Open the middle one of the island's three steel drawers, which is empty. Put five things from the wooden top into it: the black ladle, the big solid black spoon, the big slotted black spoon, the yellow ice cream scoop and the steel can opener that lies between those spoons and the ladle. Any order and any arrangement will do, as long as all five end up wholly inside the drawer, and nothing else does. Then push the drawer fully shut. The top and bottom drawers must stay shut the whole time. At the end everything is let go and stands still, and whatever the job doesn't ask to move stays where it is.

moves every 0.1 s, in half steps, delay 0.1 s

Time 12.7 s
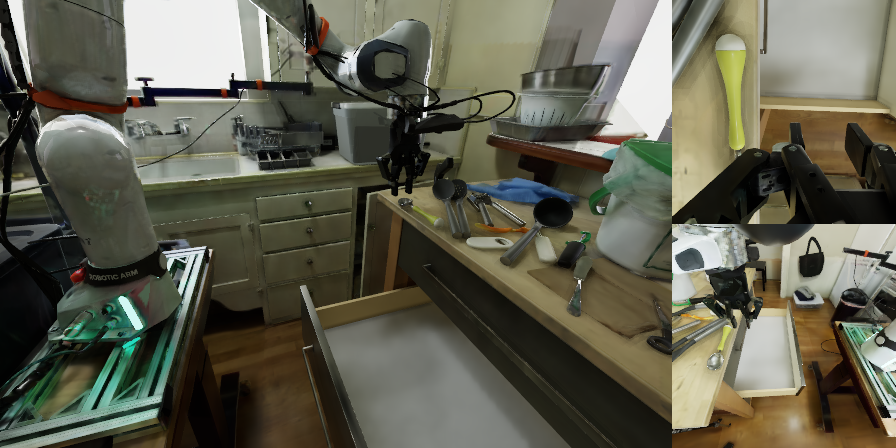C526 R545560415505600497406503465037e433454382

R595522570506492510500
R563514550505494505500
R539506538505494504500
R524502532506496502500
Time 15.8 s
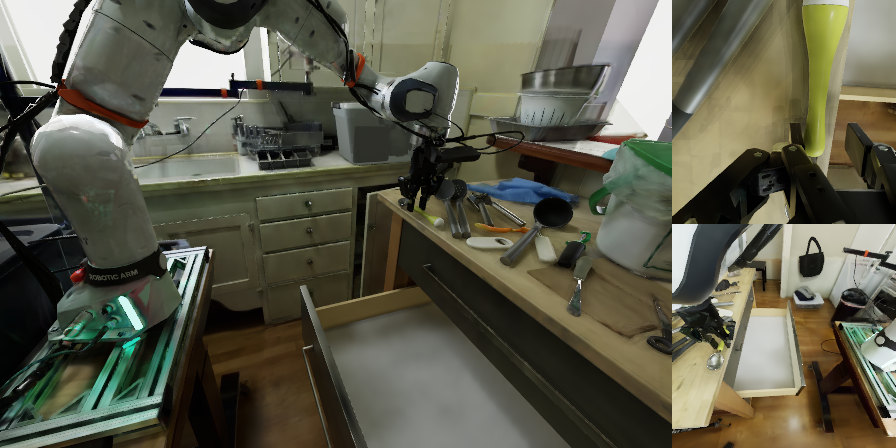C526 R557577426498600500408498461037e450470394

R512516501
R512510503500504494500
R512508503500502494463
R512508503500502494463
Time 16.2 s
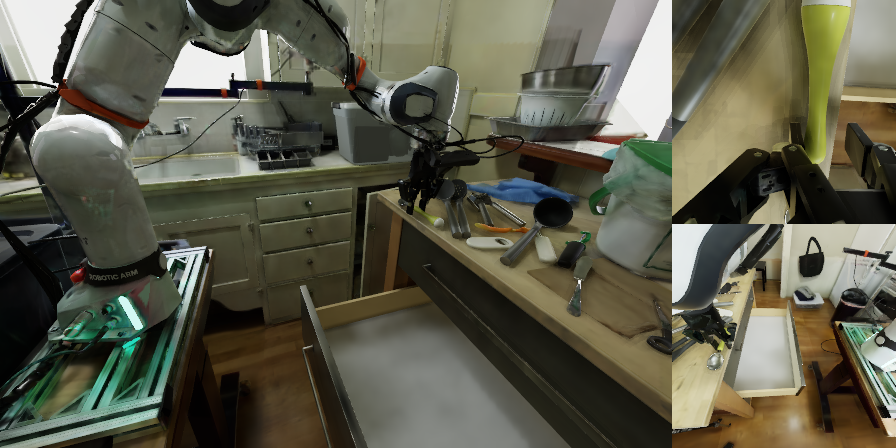C526 R557578426498600500408498462036e451471394

R508508502499502496467
R504508501499502498477
R502488501498502499484
R502468501498502499485
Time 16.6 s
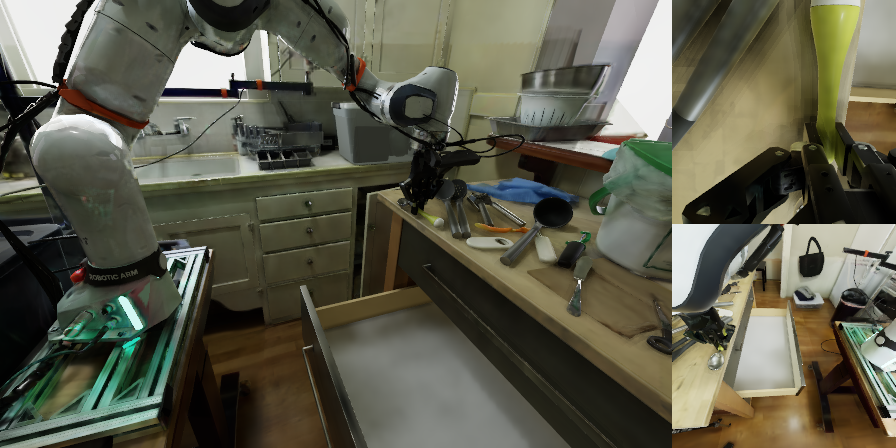C526 R558578426499600500407499462016e451471394

R494440498498500499485
R487410494
R476402489
R467402485
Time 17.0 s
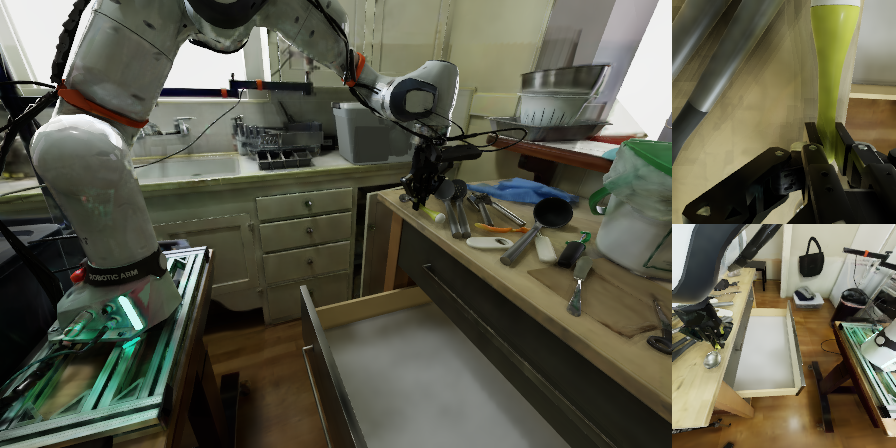C526 R559574427501600501407501463016e450469393

R469428483
R472456482495500503490
R476478481495500503490
R480488482493500504490
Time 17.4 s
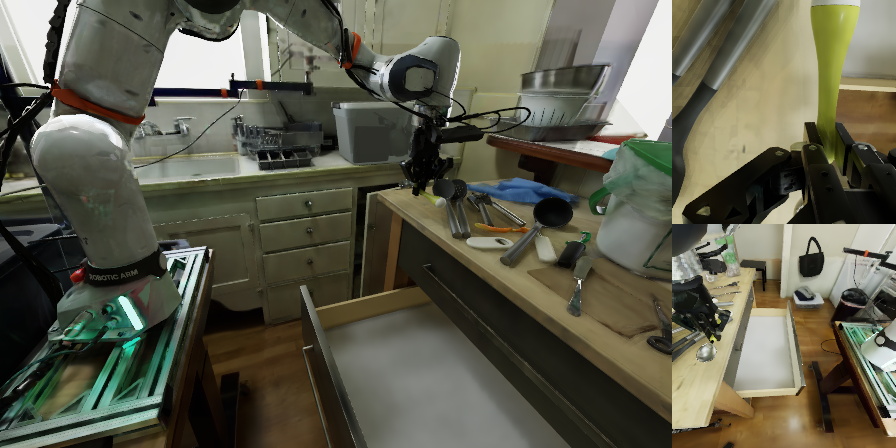C526 R557564427501600503407502463016e446465391

R482488483493500502490
R485486486493498502490
R487484488
R490486491
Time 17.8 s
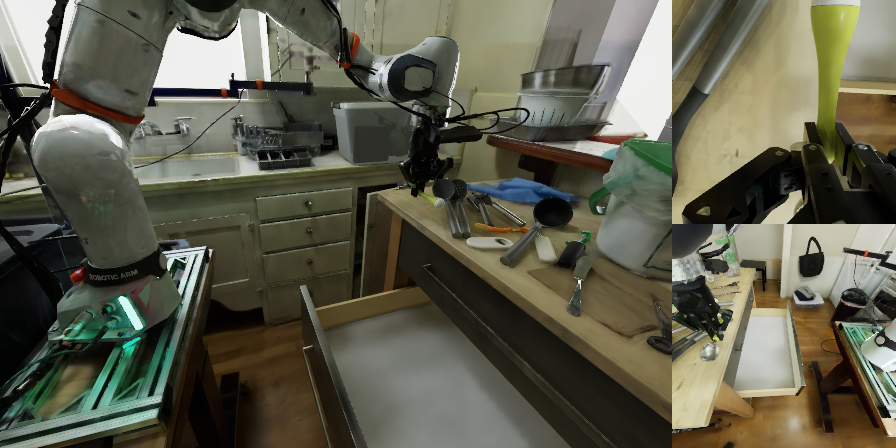C526 R556564426500600501407501463016e446465391

R493490494
R497496497
hold
R500504500
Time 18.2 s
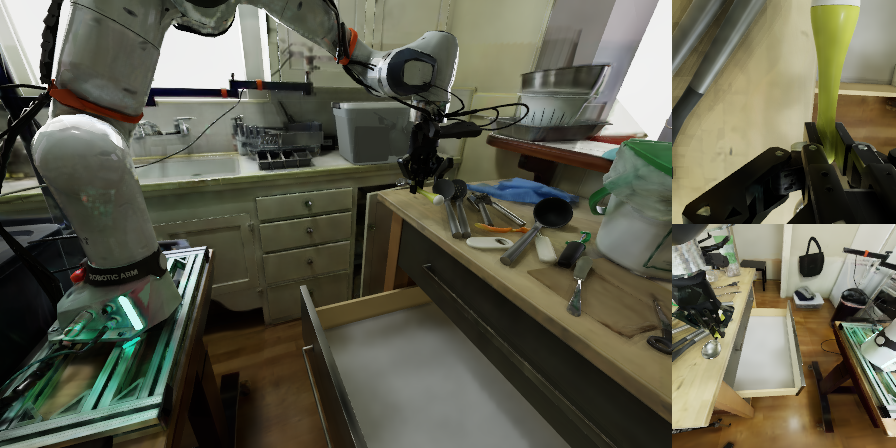C526 R555562425500600500407500463016e445464390

R502504501
R501502502
R503502503
R504502501
R504502501
R504500501
R504502501
R491498481
R478496461
R450490424501502498490
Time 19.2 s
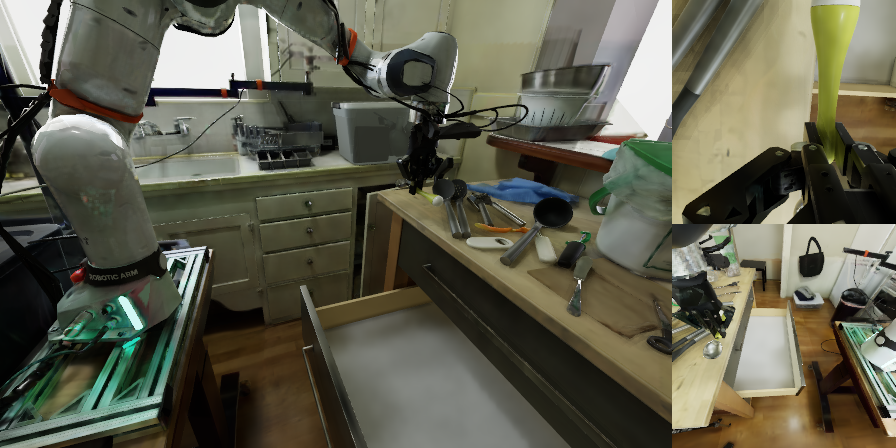C526 R554563424499600499407499463016e444463389

R429484395502504499490
R405476370
R390472358
R386482350507500498490
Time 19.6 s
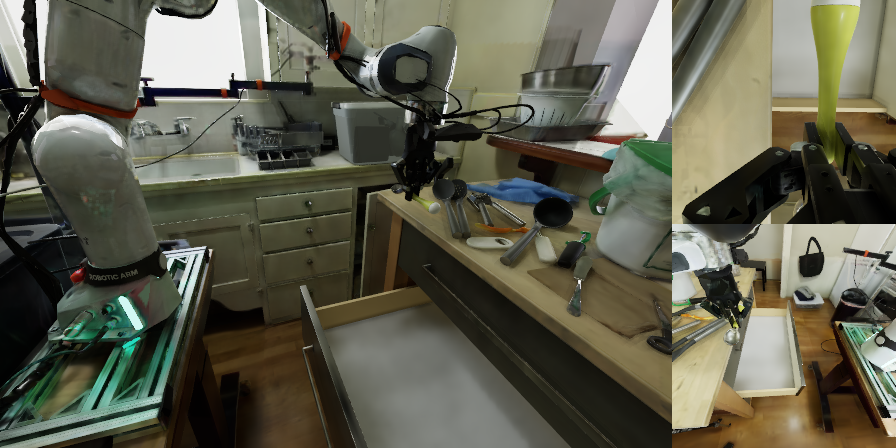C526 R547562409499600497406498466016e438457383

R387494346507500498490
R407526350507498496490
R426554353507496496490
R459588364505496495490
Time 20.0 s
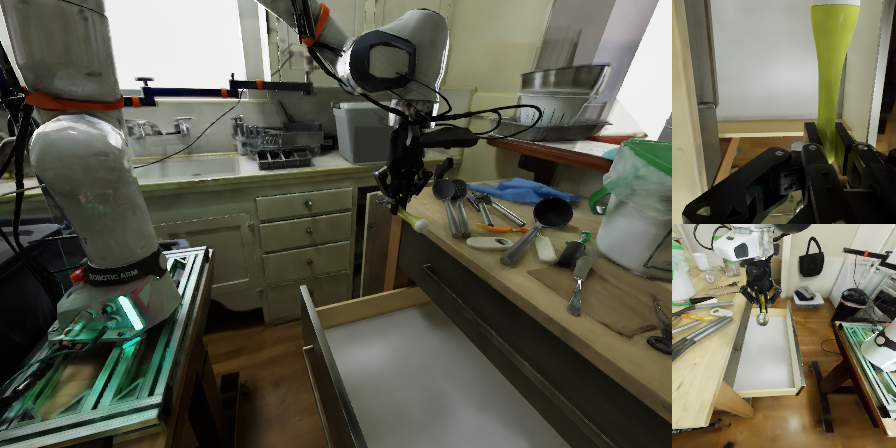C526 R533562385498600498405497469016e427449372

R485612375503496497490
R510630389503496497490
R528640398503496497490
R541648397
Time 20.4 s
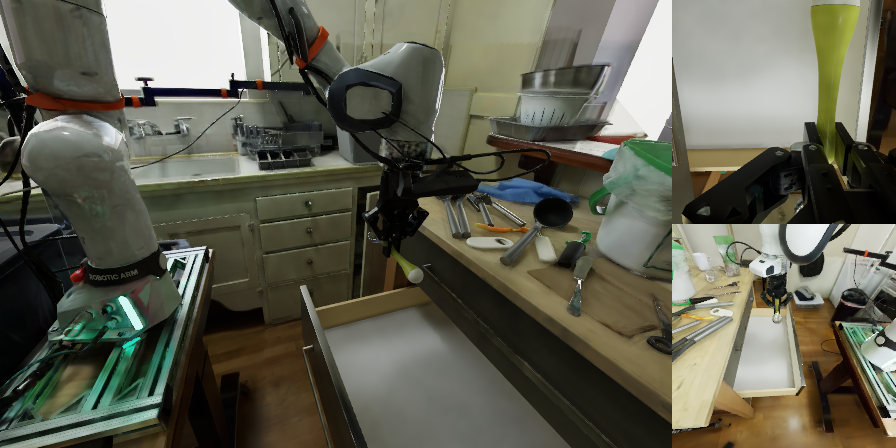C526 R529578365499600499405498468016e429450369

R548652395
R552652394
R556652393
R560652394
